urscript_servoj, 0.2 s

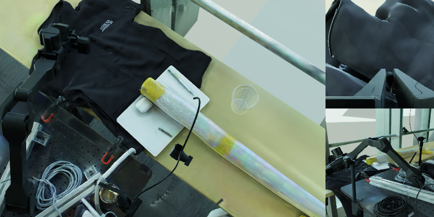R joints 27 140 99 10 3 2, 584 285 56, 78 34 -53, 40 -92 0, 6. Camera 224 -410 1405, 23 17 -96, 59 -81 0
servoj([0.4676, 2.4486, 1.7207, 0.1719, 0.0509, 0.0319])
rq_move(238)

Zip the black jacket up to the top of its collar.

servoj([0.4826, 2.4652, 1.7598, 0.1591, 0.0350, 0.0252])
rq_move(255)
